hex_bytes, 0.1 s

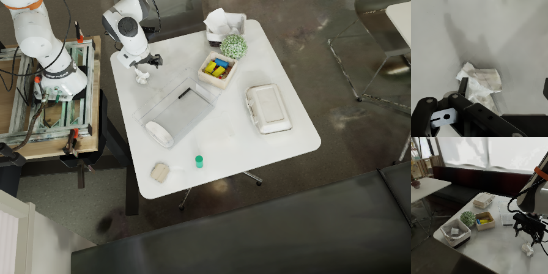R -278 1133 925, -1 96 28, 100 1 -1, 87. Camera 1200, -2 89 45, 100 2 0

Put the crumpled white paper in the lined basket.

7F47E38067F8804816000
